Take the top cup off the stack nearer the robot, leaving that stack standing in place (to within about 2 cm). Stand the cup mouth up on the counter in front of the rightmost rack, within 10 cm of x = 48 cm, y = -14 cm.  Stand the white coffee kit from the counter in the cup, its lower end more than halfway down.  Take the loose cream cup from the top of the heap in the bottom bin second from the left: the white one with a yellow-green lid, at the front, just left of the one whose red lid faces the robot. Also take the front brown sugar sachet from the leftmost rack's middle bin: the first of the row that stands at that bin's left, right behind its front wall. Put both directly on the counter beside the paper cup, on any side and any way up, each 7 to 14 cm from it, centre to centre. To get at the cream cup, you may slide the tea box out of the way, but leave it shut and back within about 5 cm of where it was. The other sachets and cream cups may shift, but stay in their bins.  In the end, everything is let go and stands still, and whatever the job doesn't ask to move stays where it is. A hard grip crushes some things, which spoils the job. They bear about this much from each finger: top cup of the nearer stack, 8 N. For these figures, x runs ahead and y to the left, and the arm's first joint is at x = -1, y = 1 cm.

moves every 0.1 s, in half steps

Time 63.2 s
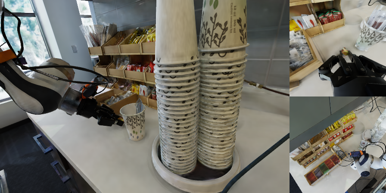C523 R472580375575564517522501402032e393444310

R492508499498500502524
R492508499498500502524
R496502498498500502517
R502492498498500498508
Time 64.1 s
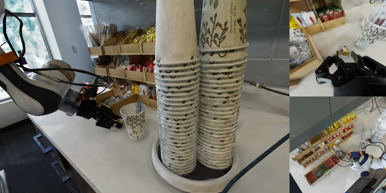C523 R471582376574565517522500403056e394444310

R500494496
R498498496
R465476493
R435452487
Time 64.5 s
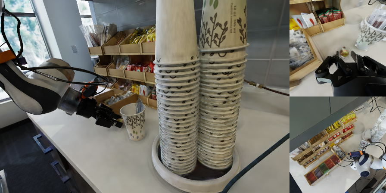C523 R471581375575564516522500402056e393444310

R414440503500500504500
R409432517500498504500
R414432529
R439450519
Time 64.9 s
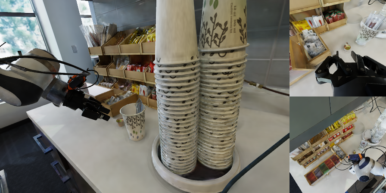C523 R458572380573567516521500402056e373442309

R444460525498498504500
R442468533497498508500
R433470546497498512500
R443476541499498510500
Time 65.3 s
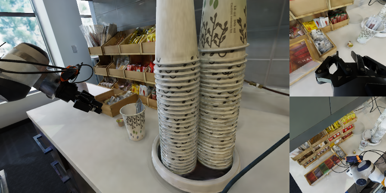C523 R451567384571568515521500402056e363442308

R441478545499494510500
R438482547499492510500
R430482556497490512500
R443486545499490510500
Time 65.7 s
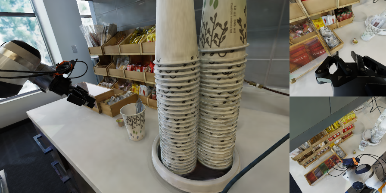C523 R440563392567572516524500403056e357443305

R446488549497486510500
R446492553495484510500
R439496561493482513500
R452500552495484510500
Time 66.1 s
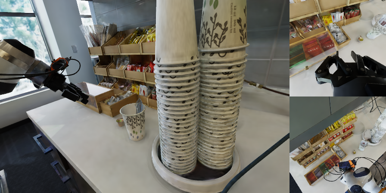C523 R431561400563575521532500405056e356443303

R448508556493480513500
R447518561491476517500
R437524569490472519500
R432530576490466521500
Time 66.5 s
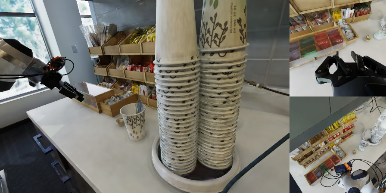C523 R424561406559577524541498409056e358442302

R428536580490462521500
R436536571492466521500
R434538574492464523500
R432540578492462523500
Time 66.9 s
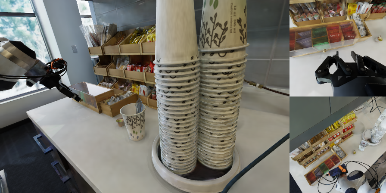C523 R413565415548582530558496418056e366442307

R436536573494464523500
R440544579494466523500
R443550587494466521500
R458542572495474516500
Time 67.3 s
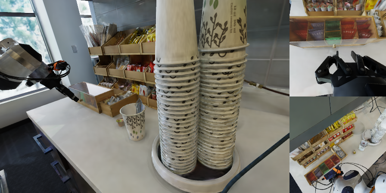C523 R405569423538586533570497429056e375442312

R478548570499482514500
R497552566499490510500
R513544561500496506500
R521536557500500506500
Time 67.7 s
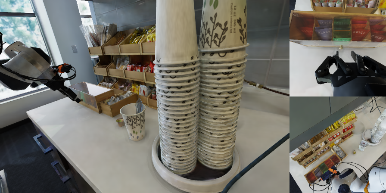C523 R403573430533588535574499433056e386445319

R526526552
R530518550
R534514551
R539512555
